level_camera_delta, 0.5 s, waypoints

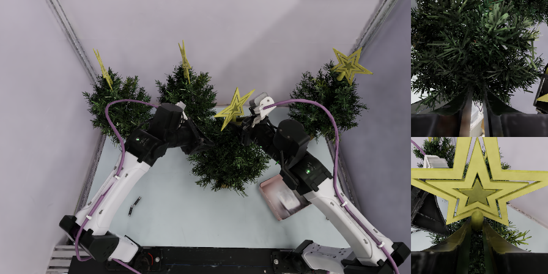R 81 549 412, -64 4 76, 76 -2 65, 18. L 6 631 386, 65 59 48, 62 -78 12, 13. Camera 980, -1 84 55, 100 1 0

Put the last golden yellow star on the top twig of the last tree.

R503523496500500500482 L500500501500499500487
